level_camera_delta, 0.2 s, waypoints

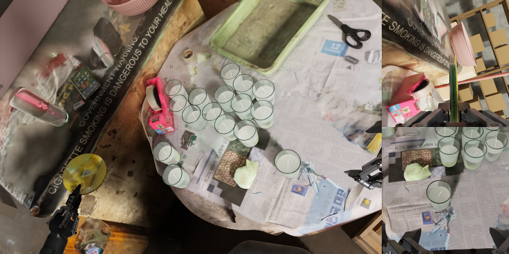R 101 567 175, -40 87 28, 58 0 81, 90. L -555 568 162, 15 18 97, 34 -93 12, 10. Camera 851, -35 84 42, 92 38 0

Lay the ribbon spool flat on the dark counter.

R500500500500500500500 L498492502500500502490
